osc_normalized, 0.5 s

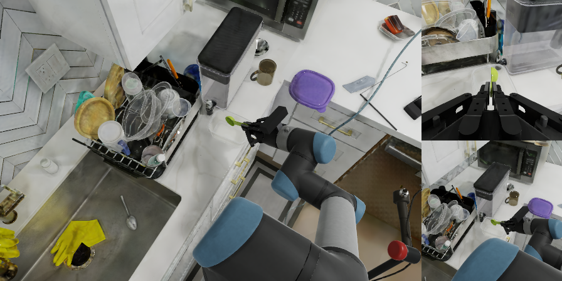R 580 -252 160, 72 38 -58, 46 -89 0, 4. Camera 162 31 1048, 42 -15 -90, -35 -94 0

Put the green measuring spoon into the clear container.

[0.132, 0.040, -0.392, 0.011, -0.011, -0.005, 1.00]
